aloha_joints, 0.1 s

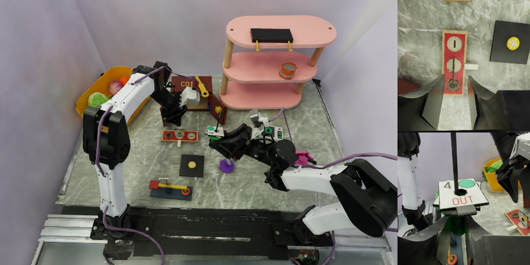R joints 36 82 23 80 -35 31, 221 1 246, 27 92 28, 93 -17 -31, 18. L joints -16 116 103 -67 35 68, 382 126 135, -1 -60 -80, -100 -4 4, 31. Camera -144 44 846, 55 1 -83, 2 -100 1
[-0.287, 2.019, 1.803, -1.175, 0.613, 1.182, 0.36, 0.622, 1.439, 0.400, 1.393, -0.619, 0.549, 0.21]

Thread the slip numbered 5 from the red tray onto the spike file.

[-0.304, 2.023, 1.722, -1.102, 0.561, 1.207, 0.40, 0.622, 1.439, 0.400, 1.393, -0.619, 0.549, 0.00]
